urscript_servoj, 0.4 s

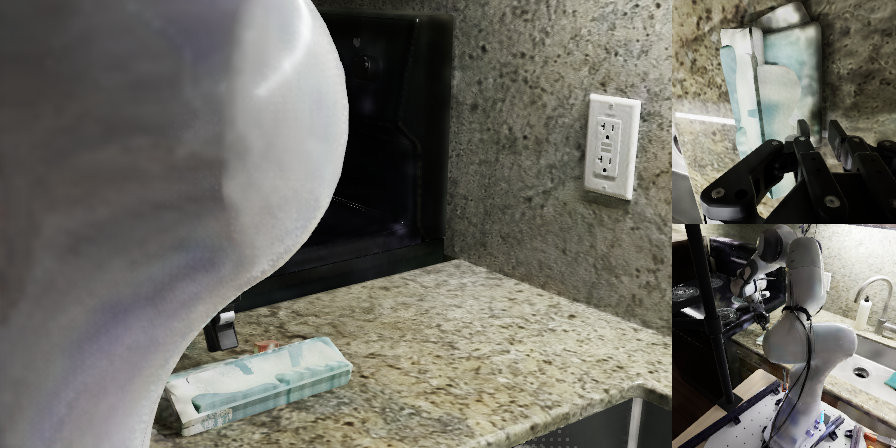R joints 41 43 19 -96 -28 113 81, 349 461 36, -2 -41 -91, 9 91 -41, 24. Camera -74 -308 409, 57 77 -28, 80 -60 0
servoj([0.7182, 0.7465, 0.3325, -1.6679, -0.4844, 1.9654, 1.4074])
rq_move(185)

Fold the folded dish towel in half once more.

servoj([0.5990, 0.5293, 0.4153, -1.8525, -0.3867, 2.1174, 1.3351])
rq_move(59)
